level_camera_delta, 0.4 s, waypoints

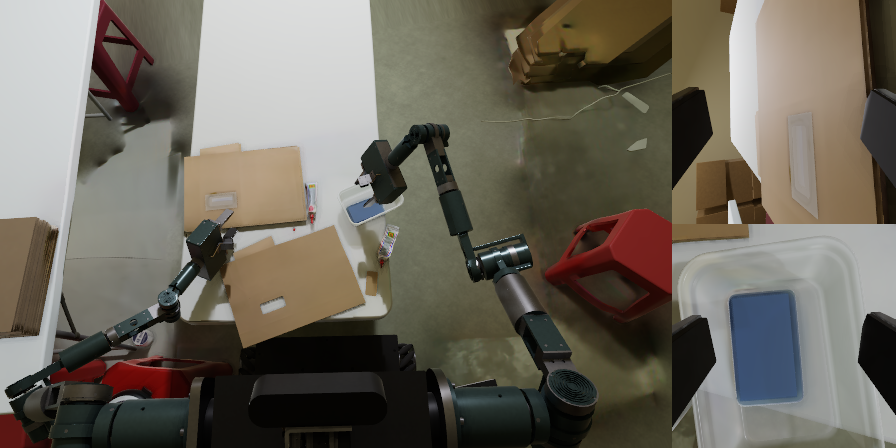R 91 1193 516, -39 91 -14, -32 1 95, 67. L -295 1219 432, 39 38 84, -1 92 -40, 70. Camera 1291, 1 94 33, 100 -1 0

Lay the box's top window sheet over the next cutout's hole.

R495509500501492502499 L504433467536506502505
